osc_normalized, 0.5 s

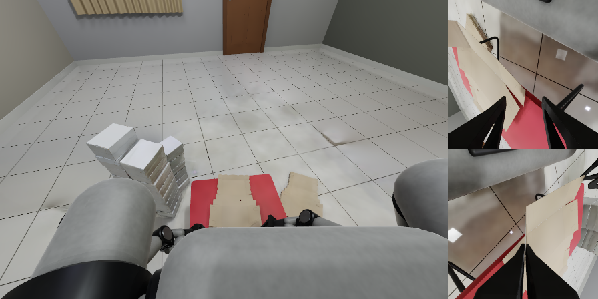R 307 -113 57, 10 66 -74, 24 71 67, 1. L 292 143 36, 25 -61 -75, -25 71 -66, 45. Base. Camera 63 60 835, 70 -1 -71, -1 -100 0

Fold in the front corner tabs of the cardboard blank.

[0.000, 0.000, 0.000, 0.000, 0.000, 0.000, 1.00, 0.047, -0.104, -0.056, -0.011, -0.002, -0.002, -0.01, 0.000, 0.000, 0.000]
